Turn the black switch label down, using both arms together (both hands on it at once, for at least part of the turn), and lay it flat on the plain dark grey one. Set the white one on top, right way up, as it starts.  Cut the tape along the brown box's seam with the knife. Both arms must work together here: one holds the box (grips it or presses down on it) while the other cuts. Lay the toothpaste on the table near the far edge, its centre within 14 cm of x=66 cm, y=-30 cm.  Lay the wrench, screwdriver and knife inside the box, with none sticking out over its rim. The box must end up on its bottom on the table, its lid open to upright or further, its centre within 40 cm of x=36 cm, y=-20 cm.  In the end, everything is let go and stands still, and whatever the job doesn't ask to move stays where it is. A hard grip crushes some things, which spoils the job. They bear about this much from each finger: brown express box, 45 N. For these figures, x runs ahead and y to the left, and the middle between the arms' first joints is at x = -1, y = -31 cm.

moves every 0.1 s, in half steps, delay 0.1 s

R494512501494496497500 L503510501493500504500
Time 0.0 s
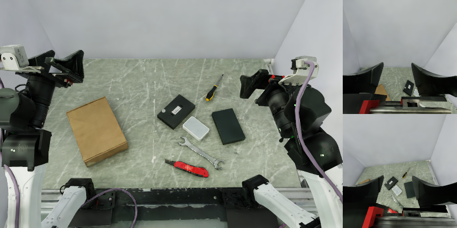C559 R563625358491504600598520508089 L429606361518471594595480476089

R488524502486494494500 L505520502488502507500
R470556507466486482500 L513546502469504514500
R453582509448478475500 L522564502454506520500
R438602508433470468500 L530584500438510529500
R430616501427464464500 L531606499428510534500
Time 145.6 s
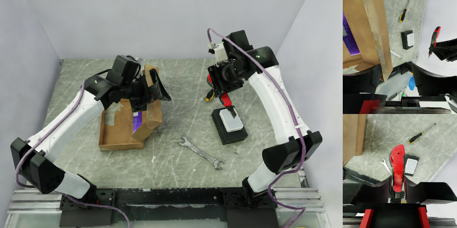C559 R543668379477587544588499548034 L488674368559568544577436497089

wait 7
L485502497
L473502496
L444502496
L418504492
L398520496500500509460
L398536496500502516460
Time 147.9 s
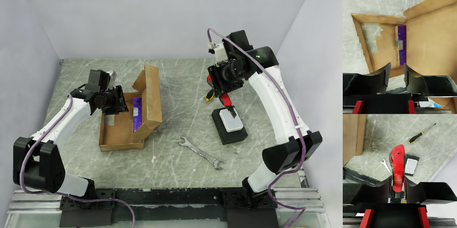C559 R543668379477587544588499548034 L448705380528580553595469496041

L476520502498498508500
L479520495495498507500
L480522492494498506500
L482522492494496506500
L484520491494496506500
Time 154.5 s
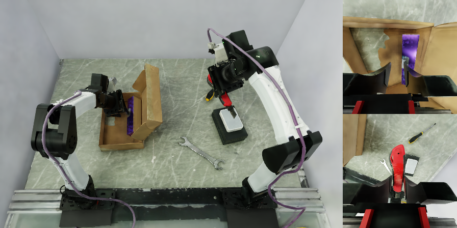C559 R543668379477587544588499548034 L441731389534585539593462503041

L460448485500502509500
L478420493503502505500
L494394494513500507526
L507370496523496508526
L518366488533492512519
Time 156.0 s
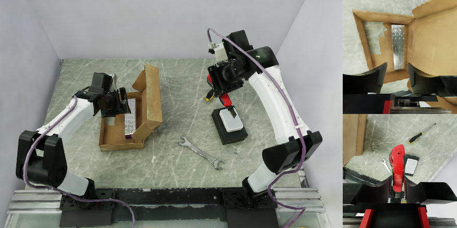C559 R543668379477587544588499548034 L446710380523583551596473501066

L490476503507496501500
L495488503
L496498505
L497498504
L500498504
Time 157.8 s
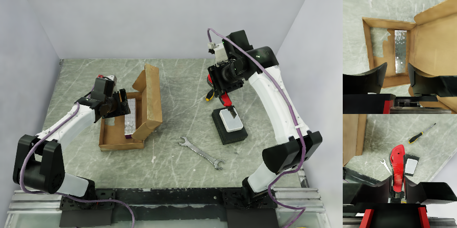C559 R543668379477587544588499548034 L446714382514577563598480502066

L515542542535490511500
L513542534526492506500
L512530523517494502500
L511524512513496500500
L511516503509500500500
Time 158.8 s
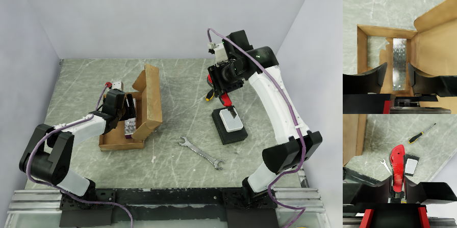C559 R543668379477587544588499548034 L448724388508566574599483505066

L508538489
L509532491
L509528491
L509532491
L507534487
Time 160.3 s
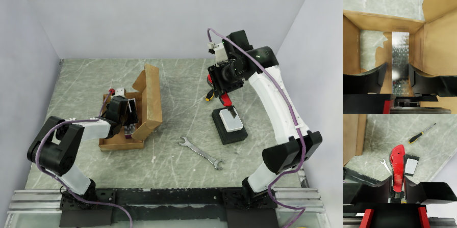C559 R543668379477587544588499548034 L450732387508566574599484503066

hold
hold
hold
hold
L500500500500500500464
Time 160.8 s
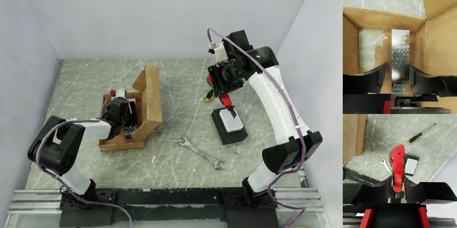C559 R543668379477587544588499548034 L450732387508566575599484504066

L500500500500500500464
L497500499498500501474
L497502499498500501484
L497502499498500501484
L499502498498500501485
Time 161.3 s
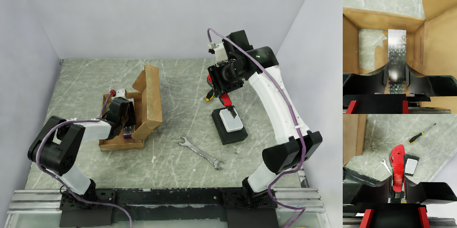C559 R543668379477587544588499548034 L450732387508566575599484503047

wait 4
L495490498
L490478498
L483458498
L480440497
L477414503
L479390511505502497490
L484376525510506497490
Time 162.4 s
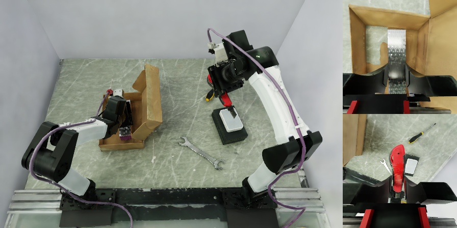C559 R543668379477587544588499548034 L446727384505570571599487506046

L486374533512510496490
L483400552512522501490
L479424570509534504490
L487448561509530504490
L494462574507538505490
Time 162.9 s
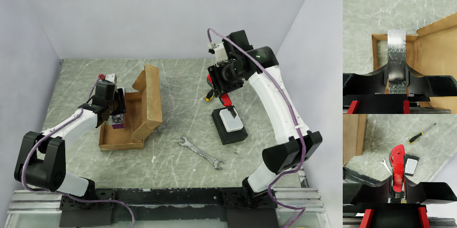C559 R543668379477587544588499548034 L440712392509568573599488499046

L500468580510544506490
L499464587512544505490
L498458598516546505490
L506454601516548505490
L515454596518548504490
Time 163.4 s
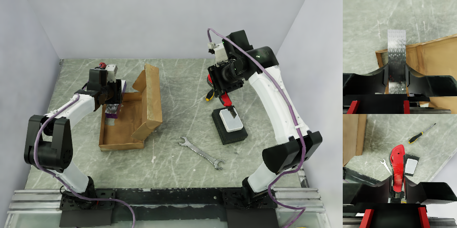C559 R543668379477587544588499548034 L438713405520571568597492479046

L527460597517546502490
L536468592515544503490
L542470587513540502490
L553472587514536501490
L563472580514534501490
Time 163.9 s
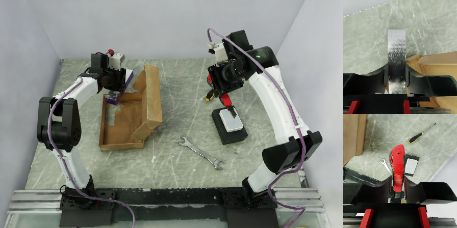C559 R543668379477587544588499548034 L442713422531571564592496460046

L566472573513530500490
L580472573513532500490
L584474573512530498490
L578474569512528498490
L578476569512528498490
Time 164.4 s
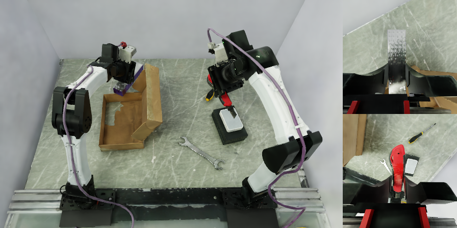C559 R543668379477587544588499548034 L452715435537571561586499449045

L577478568511528499490
L572474563512526496490
L569484556510526497490
L566496547507524496490
L550516534507520496490
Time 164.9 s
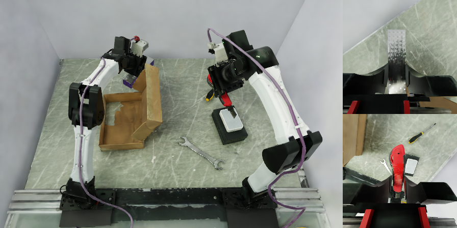C559 R543668379477587544588499548034 L462718447541571557580502440045

L539532522509516495490
L529522507508514494490
L524516512511512492490
L526510518514512492490
L526512520516512492490
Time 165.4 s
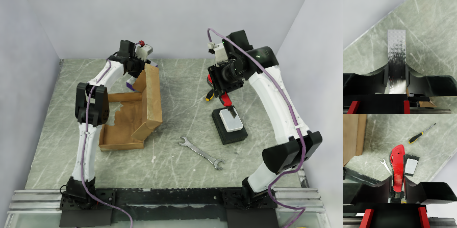C559 R543668379477587544588499548034 L464727447542573554578501438045

L526508518514510492490
L525506516513510491490
L526500518513510491490
L525502516513510491490
L524502515511510492490
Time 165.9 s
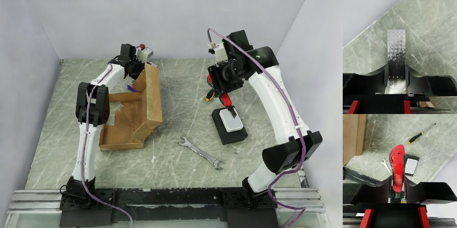C559 R543668379477587544588499548034 L465731448542572555578502438045

L523506513510510493490
L522508511508510494490
L521512509508510494490
L520512508508508494490
L521512505506508494490
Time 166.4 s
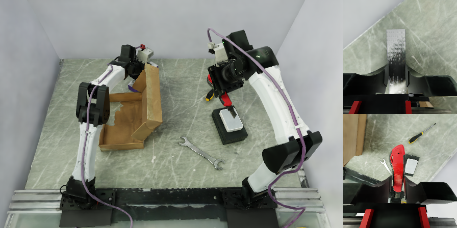C559 R543668379477587544588499548034 L465732449543570557578503437044

L518512504506508494490
L519512501504508495490
L519512501504508495490
L518512500503508496490
L515512499501508497490
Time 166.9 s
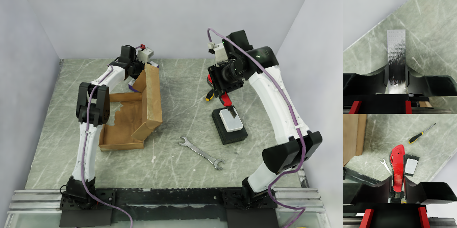C559 R543668379477587544588499548034 L466732450545568558577503437044

L514512497499508498490
L512512496499506498490
L509512495
L506512494
L506512494
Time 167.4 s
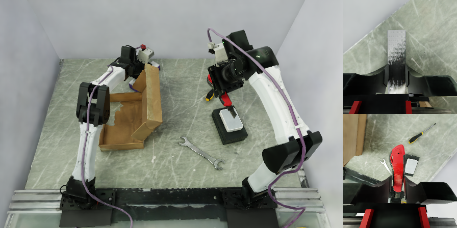C559 R543668379477587544588499548034 L467731450547567558576503435044

L503512494
L503512494
L501510493
L501510493
L501512493
L501510493
L501510493
L501510493
L502510495
L502510495496500500528
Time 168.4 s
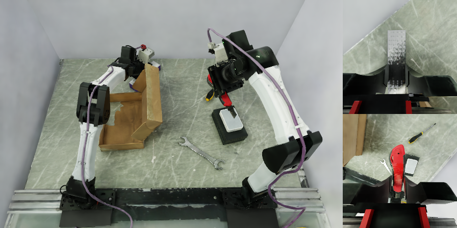C559 R543668379477587544588499548034 L467731450547566558576503435043

L502510495496500500528
L502506495497500499523
L500500500500500500500
L500500500
hold
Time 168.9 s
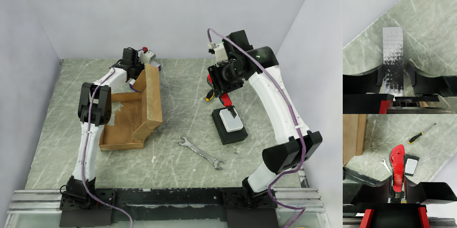C559 R543668379477587544588499548034 L469735449548567556575501433070

L494500501
L492500502
L492500502
L492500502
L492500502
L492500502
L488496504
L487490505
L482474509
L477460512
L477428512
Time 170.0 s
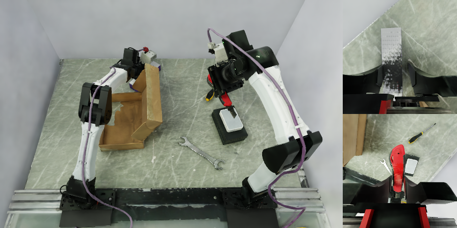C559 R543668379477587544588499548034 L470735449548568555574501433070

L477396512
L476370510506498499500
L472348515512496496500
L448356505512492498500
L428364493514488497500
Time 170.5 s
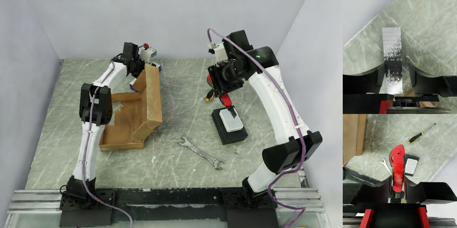C559 R543668379477587544588499548034 L468730446547574548574497433070

L389366471512480498500
L363360455515476499500
L350352440518468500500
L350356431519462501500
L370370410516456505470
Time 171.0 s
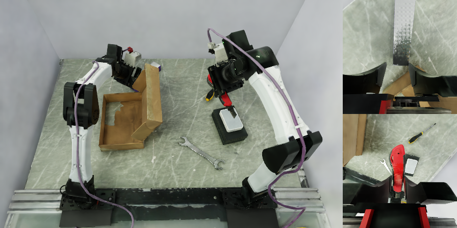C559 R543668379477587544588499548034 L446726429538582543582491444070

L392384399514450509470
L414398382507444510479
L427412371504440512500
L434422363501436511500
L435430358498434513500
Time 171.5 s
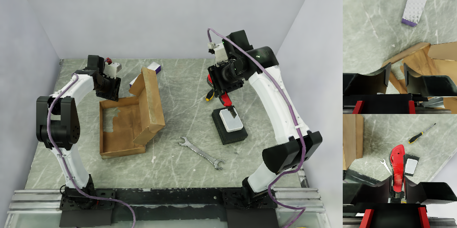C559 R543668379477587544588499548034 L430719396518589541596494472040

L441436373498438510500
L448442390500442509500
L458452421504454507500
L464458442506462506500
L472460474510472506500
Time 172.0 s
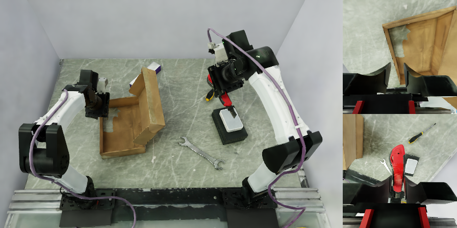C559 R543668379477587544588499548034 L424716376504593535600498495040

L479462495514480504500
L482462509517486502500
L484460513519488501500
L485460515519490501500
L486460516520492503500
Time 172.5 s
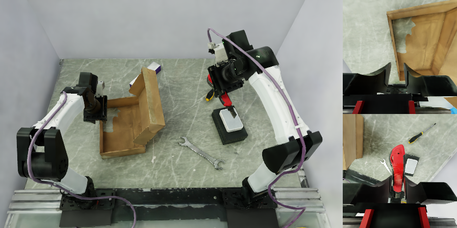C559 R543668379477587544588499548034 L423716373501594534600499501040

L488462516519492501500
L490472515514494501500
L491484514510496502500
L495496512
L498500510
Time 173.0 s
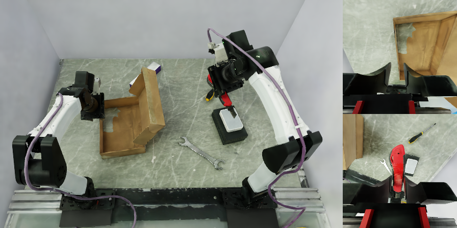C559 R543668379477587544588499548034 L422711374498592540600500504040

L501500506
L500500504
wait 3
L502514499499500498500
L501526497496498497500
L499548494496492497500
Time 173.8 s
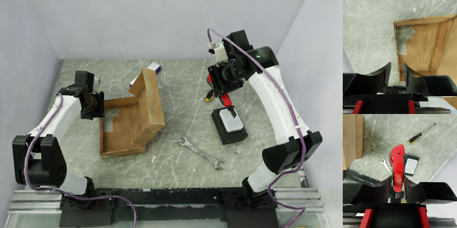C559 R543668379477587544588499548034 L421711375498591542600500504040

L498564488496488497500
L498570488496488497500
L499562494499488498500
L500542504502492499500
L499536507503494501500
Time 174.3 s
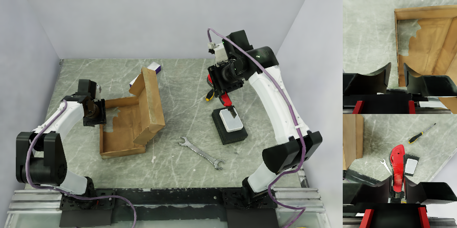C559 R543668379477587544588499548034 L421722372497592540599499510040

L501532506
L501532502
L502532499
L502524499
L502524499
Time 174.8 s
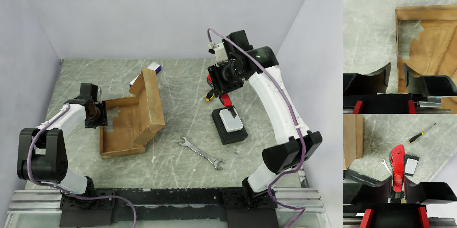C559 R543668379477587544588499548034 L421726373496591541599499511040

L504524498
L503528496
L502526495
L502520495
L502512495
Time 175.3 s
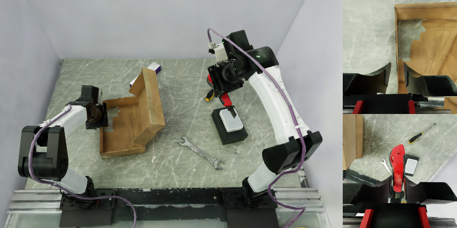C559 R543668379477587544588499548034 L421729374496591541599499511040

L502510495
L503510494
L502510492
L502508495
L503504496
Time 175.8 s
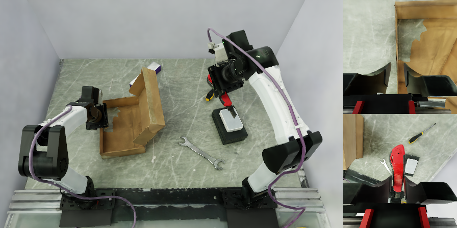C559 R543668379477587544588499548034 L421730373496591540599499512040

hold
hold
hold
L500498500502500499460
L500498500502500499460
L500498500502500499474
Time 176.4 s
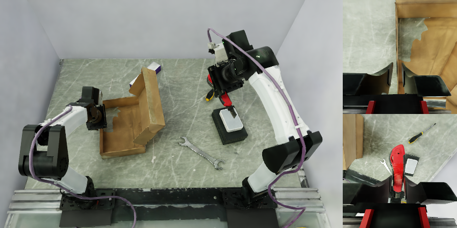C559 R543668379477587544588499548034 L421730373496591540599499512002

hold
hold
hold
hold
hold
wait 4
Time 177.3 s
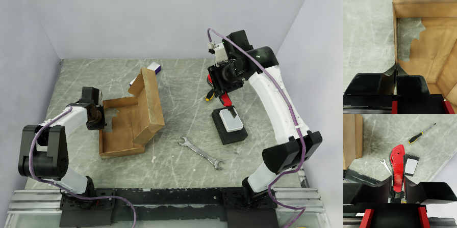C559 R543668379477587544588499548034 L421730373496591541599499512002

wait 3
L511498499500496500499
L523498497500492500499
L544498490499482498499
L565498486499474498499
L576498480499466498499
L571498480499462498499
L549498485499466498499
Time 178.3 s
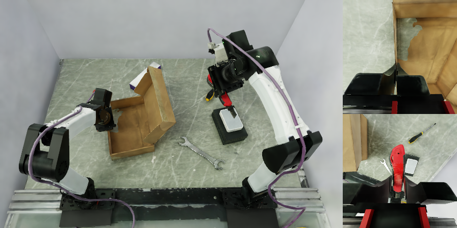C559 R543668379477587544588499548034 L432731370492591541598499521002

L537496489497468499499
L533496494497470499499
L534496495496474500499
L531496499498478501499
L523496501498482501499
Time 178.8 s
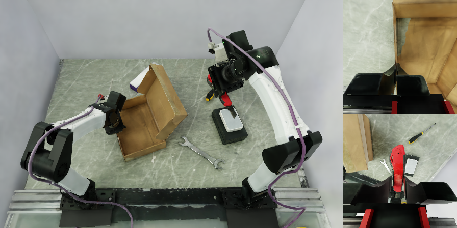C559 R543668379477587544588499548034 L439730367487591539594498534002

L517496502498486501499
L515496503498486501499
L516496505497488504499
L521496505497488504499
L521496505497490504499
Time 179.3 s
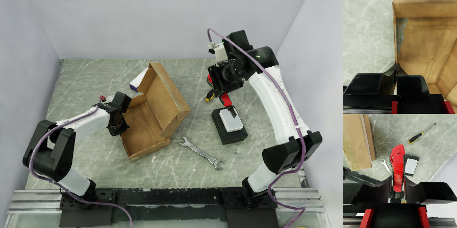C559 R543668379477587544588499548034 L442730366485591538592498540002

L514496506498492501499
L507496505498494501499
L504496507
L504496507
L504496507
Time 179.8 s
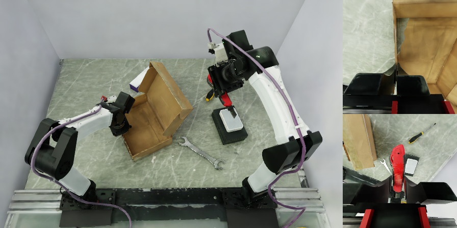C559 R543668379477587544588499548034 L443730366484591538591498542002

L504498507
L503498505
hold
hold
hold
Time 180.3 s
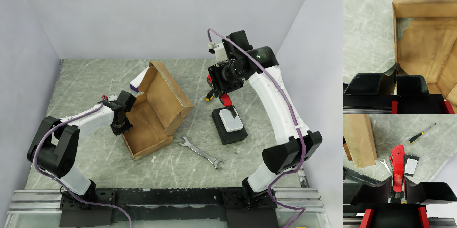C559 R543668379477587544588499548034 L444730367483592537590499543002

hold
L499500503501500502539
L499500503501500502539
L498500501501500502532
L496502497
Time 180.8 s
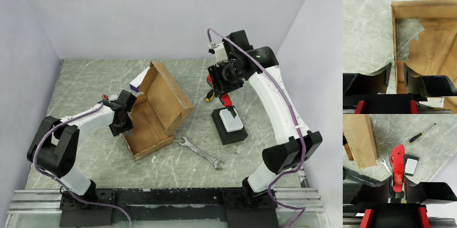C559 R543668379477587544588499548034 L444730367484591537590498543040

R488500495 L495504496
R476498490 L495504496
R442494477504500503490 L496502497
R409490462 L496500497
R378484450506502506490 L498486496
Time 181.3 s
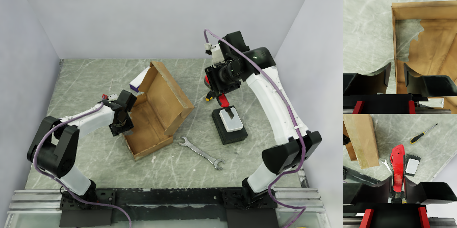C559 R536668375476587543587499550034 L444730367483591538590499544040

R365478447508506507490 L497470495
R360478455511510508490 L497436495
R356484464510512506490 L498404496
R356512482507514505490 L492384493
R357530495506516503490 L483380484502504499500
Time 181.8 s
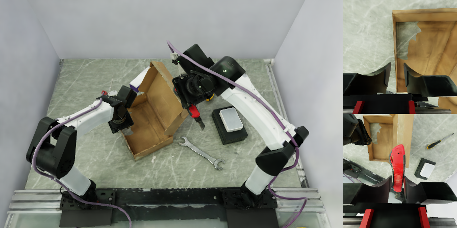C559 R507665363469584545584501555034 L445720369483591538590498544040

R364552518508516502490 L456404465499508503500
R364560539512514505490 L433428452496514505500
R366568556514512509490 L400434440497522506500
R368572564516510512490 L380430433498528505500
R366572567517508511490 L367428421498536505500
